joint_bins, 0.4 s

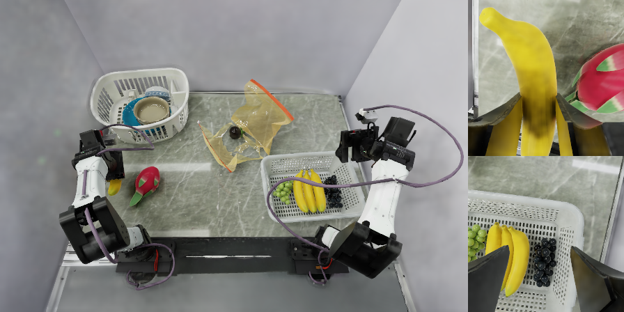R joints -30 66 67 -52 -29 -29, 278 -387 242, 72 15 -67, 19 -98 -1, 69. L joints 25 75 53 -44 -2 13, 243 431 114, 37 20 -91, 23 -97 -12, 35. Camera -174 12 962, 51 -2 -86, -1 -100 1

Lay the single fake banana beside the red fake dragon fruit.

128 128 128 128 128 128 205 136 141 105 162 133 135 0
